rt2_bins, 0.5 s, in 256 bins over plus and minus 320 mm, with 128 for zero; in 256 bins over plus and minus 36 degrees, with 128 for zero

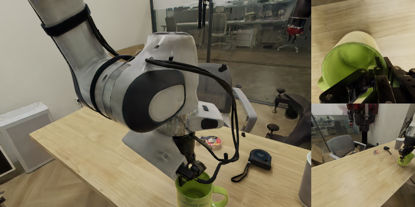R 475 -110 93, 1 -2 -100, 17 98 -2, 6. Camera 216 -261 469, 69 55 -46, 59 -81 -9

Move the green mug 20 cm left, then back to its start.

0 128 118 121 128 126 128 255
